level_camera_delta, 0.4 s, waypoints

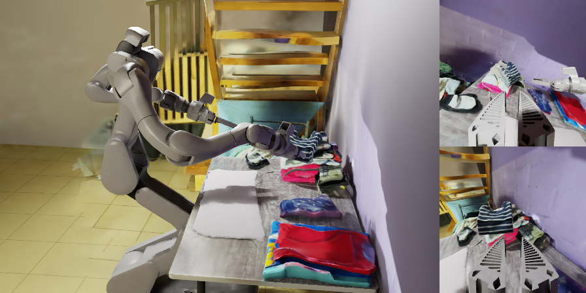R 334 702 1821, 53 48 70, 79 4 -62, 42. L 81 640 2007, 93 35 -12, 1 -33 -95, 35. Base. Camera 892, 0 34 94, 100 0 0

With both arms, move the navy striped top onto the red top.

R535485527503478499494 L500500500500500500501 B500500500
